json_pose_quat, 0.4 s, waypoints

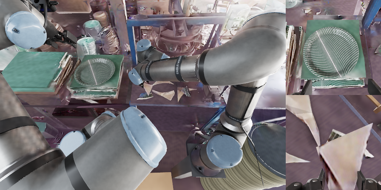R 461 22 68, -1 -1 -100, -72 69 0, 50. L 381 374 422, 49 -1 -87, 0 -100 1, 88. Camera -130 -6 760, 58 5 -81, 4 -100 -3
{"right": {"position": [0.461, 0.022, 0.068], "rotation": [0.004, 0.391, -0.920, 0.002], "gripper": 0.050}, "left": {"position": [0.381, 0.374, 0.422], "rotation": [0.006, 0.967, 0.000, 0.255], "gripper": 0.088}}

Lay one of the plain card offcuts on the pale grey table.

{"right": {"position": [0.503, -0.082, 0.113], "rotation": [0.003, 0.204, -0.979, 0.001], "gripper": 0.011}}
